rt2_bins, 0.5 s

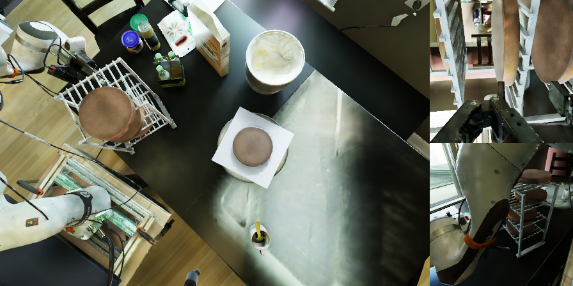R 445 169 192, -14 -98 -16, 2 15 -99, 55. Camera 430 -375 968, 7 9 -99, 54 -84 -4

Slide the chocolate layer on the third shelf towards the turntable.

0 128 128 127 128 128 128 97
